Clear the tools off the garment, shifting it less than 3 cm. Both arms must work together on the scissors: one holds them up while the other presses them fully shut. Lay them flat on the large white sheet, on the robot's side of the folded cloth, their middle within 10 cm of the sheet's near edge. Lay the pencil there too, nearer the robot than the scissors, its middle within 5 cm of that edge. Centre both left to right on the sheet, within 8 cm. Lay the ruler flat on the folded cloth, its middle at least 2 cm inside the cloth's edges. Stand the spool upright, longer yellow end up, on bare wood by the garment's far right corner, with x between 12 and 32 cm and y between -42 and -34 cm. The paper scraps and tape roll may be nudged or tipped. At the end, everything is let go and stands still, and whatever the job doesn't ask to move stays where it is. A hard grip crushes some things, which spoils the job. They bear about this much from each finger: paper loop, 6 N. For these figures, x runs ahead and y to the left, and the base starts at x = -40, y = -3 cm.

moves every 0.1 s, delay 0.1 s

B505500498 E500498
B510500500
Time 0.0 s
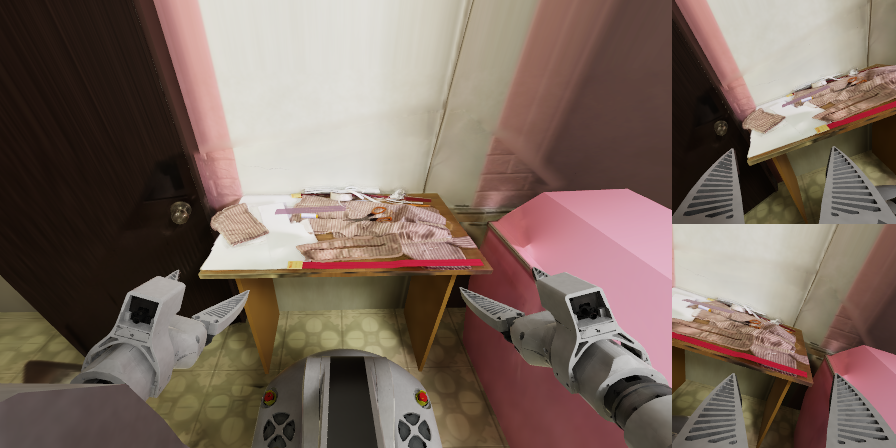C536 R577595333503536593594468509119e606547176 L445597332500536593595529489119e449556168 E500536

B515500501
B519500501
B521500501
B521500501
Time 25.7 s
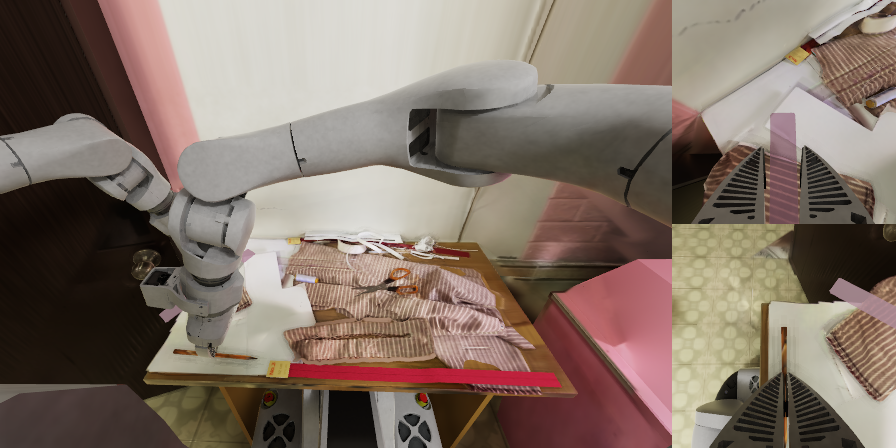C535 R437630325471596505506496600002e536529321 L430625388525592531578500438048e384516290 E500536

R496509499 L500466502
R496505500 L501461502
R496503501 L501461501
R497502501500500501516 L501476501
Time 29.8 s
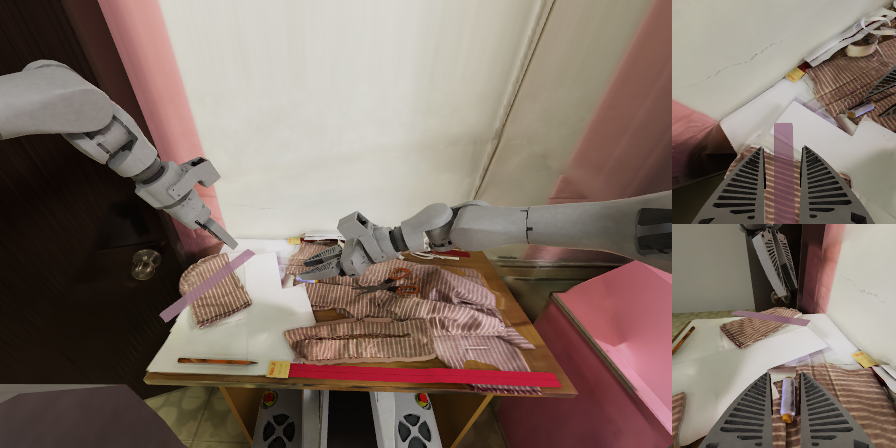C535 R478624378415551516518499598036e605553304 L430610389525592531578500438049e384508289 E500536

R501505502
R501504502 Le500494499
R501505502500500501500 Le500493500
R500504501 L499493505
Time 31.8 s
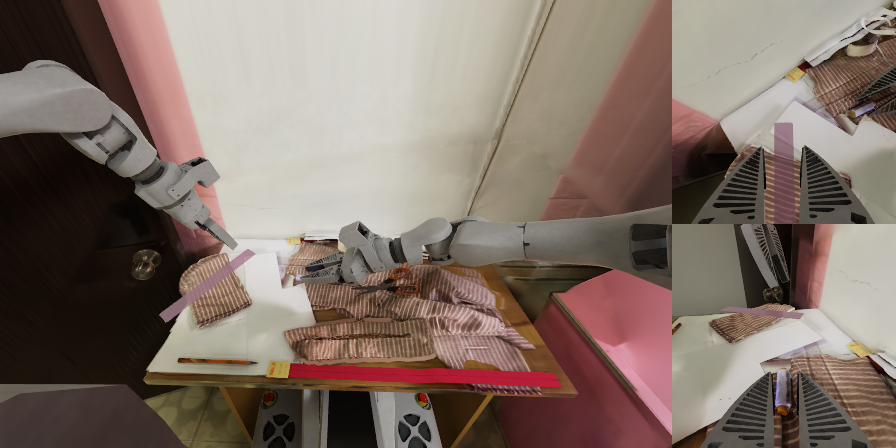C535 R479629379416549522524499597031e605556302 L430610389525592531578500438049e385506289 E500536

R501506498
R501506499
R501505500
R500505499
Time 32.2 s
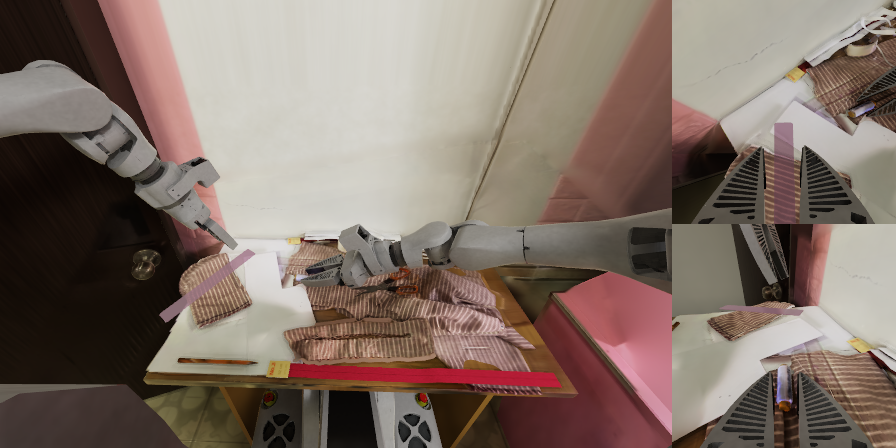C535 R479631379416549522525500597031e604557301 L430610388525592531578500438049e385506289 E500536

R500506499
R500500500
R500500500
hold
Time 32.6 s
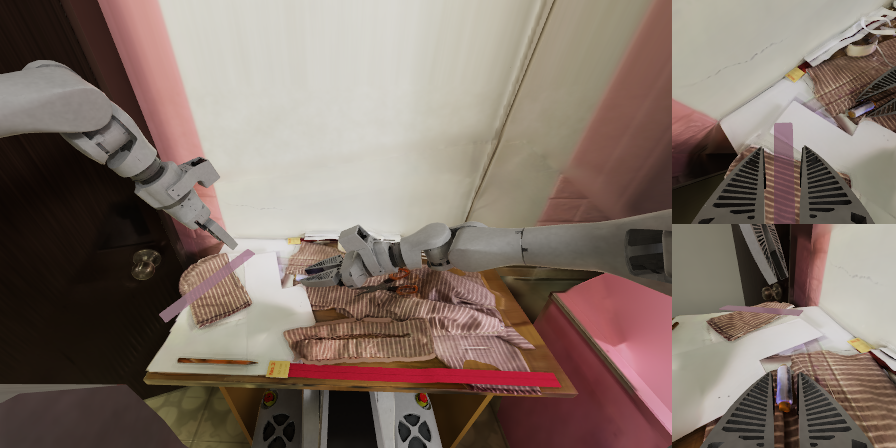C535 R478631379416549522525500597031e604557301 L430610388525592531578500438049e385506289 E500536

hold
R501501500500500500495
R501501500500500500495
R501501500500500500494
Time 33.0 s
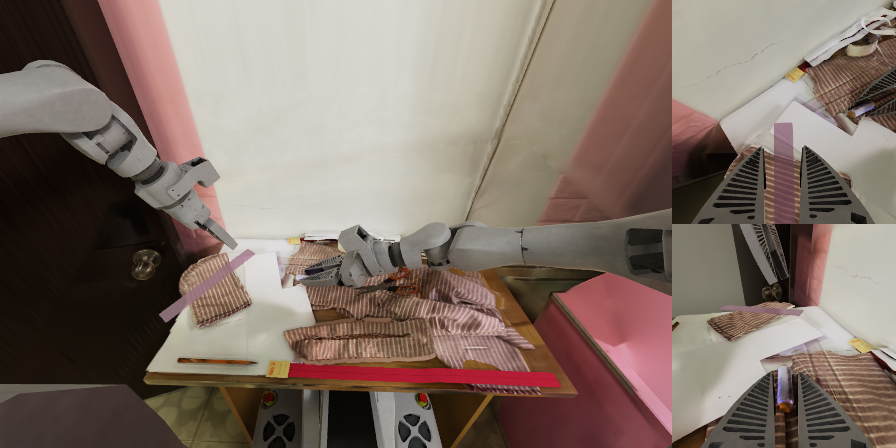C535 R478631379416549522525500597025e604557301 L430610388525592531578500438049e385506289 E500536

R501501500500500500494
R500501500500500500494
R500501500500500500494
R500501500500500500494
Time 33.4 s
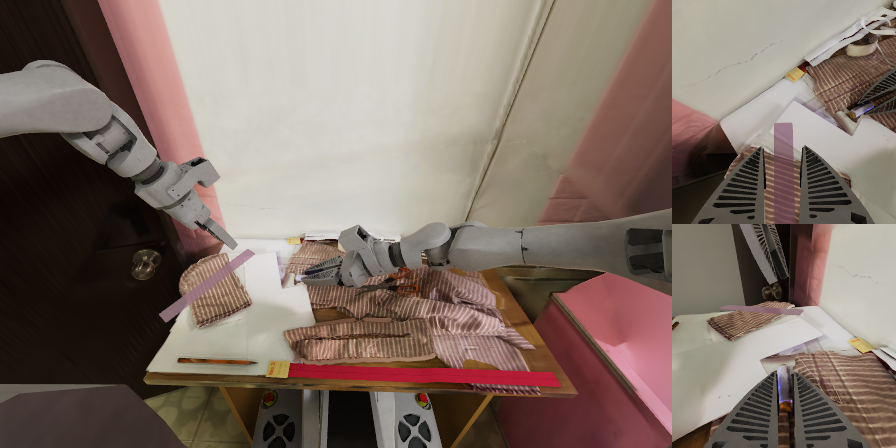C535 R478631379416549522525500597018e604557301 L430610388525592531578500438049e385506289 E500536

R500500500500500500495
R500500500500500500495
R500494500500500500507
R500488500
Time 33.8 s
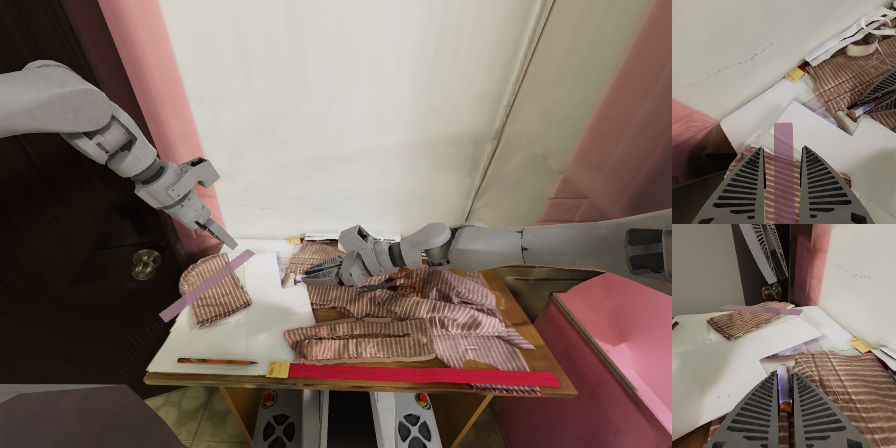C535 R478631379416549522525500597017e604557301 L430610388525592531578500438049e385506289 E500536

R500477501
R500467502
R500476504
R501489504
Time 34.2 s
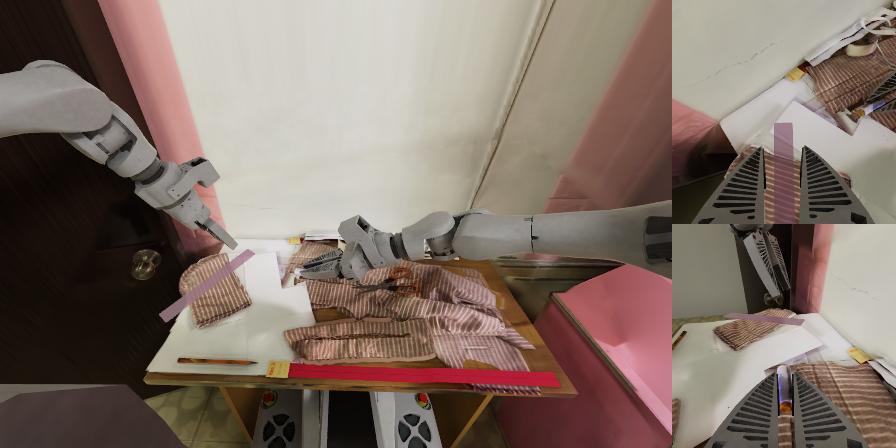C535 R478624378416549522525500597017e607554301 L430610388525592531578500438049e385506289 E500536

R501497502
R500497502
R499497502
R499497502
R499498501
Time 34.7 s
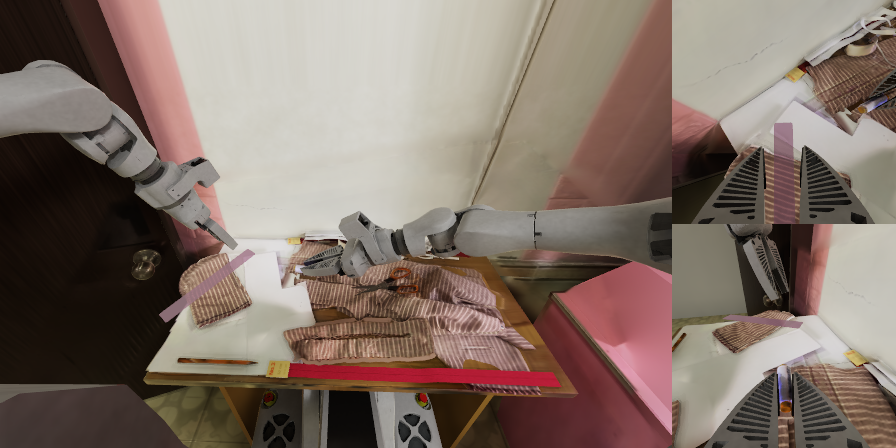C535 R479622379416549522525500597017e607552301 L430610388525592531578500438049e385506289 E500536

hold
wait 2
R514494503
R527488505
R533484507
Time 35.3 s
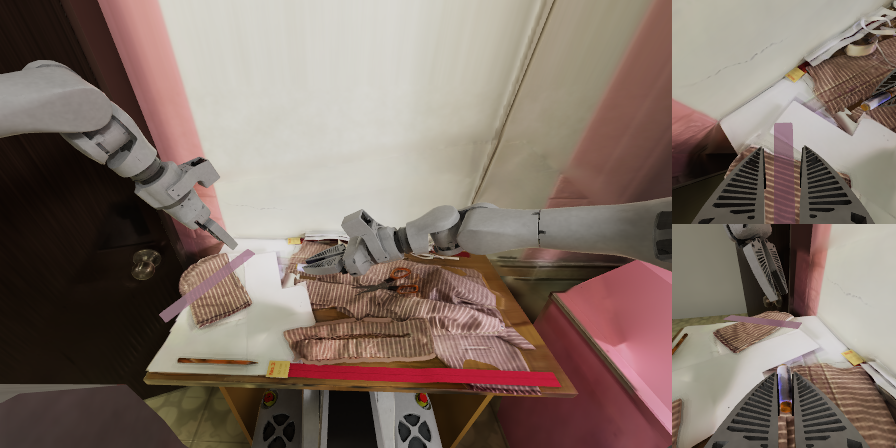C535 R482621379416549522525500597017e609551301 L430610388525592531578500438049e385506289 E500536

R533484507
R534484508
R534485507
R533488507501500497500e511494490 L515501500501503499500
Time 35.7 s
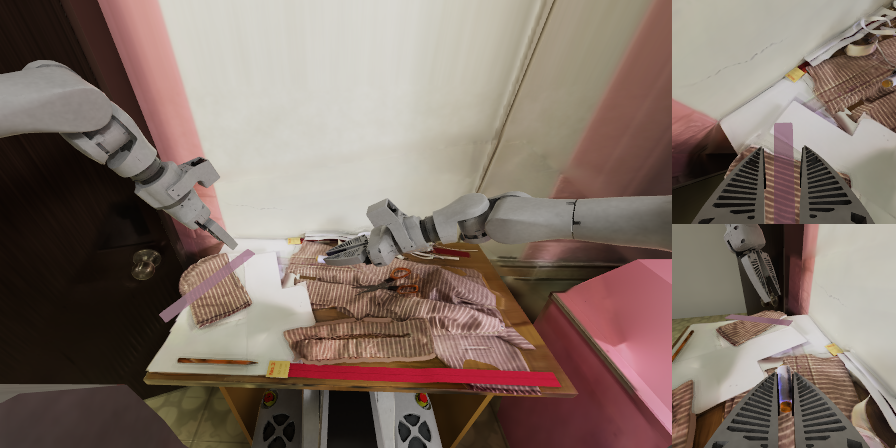C535 R495615381416550522525500597017e615547297 L430610388525592531578500438049e385506289 E500536

R532491508500499494500e508493494 L531501499502505498500
R531500503499499492500 L538503498501506498500
R530500505499499489500 L538503498501506498495
R529498505500498487500 L539503498502506498495
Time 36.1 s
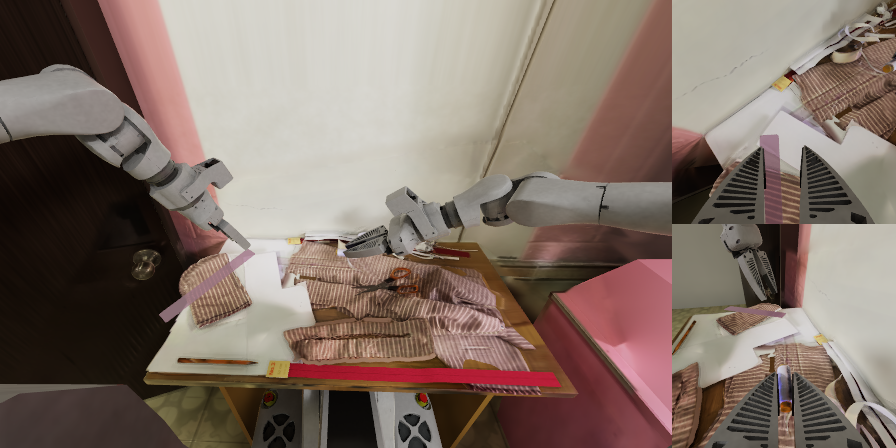C535 R509612383421558520524498597017e618543295 L442610388529590532574500433047e386507291 E500536

R528498505500497486500 L538503498502506498500
R529500505500497486500 L538503498501506498500
R529501505500497486500 L540503498501506497500
R528501505499498487500 L539503498501506497500
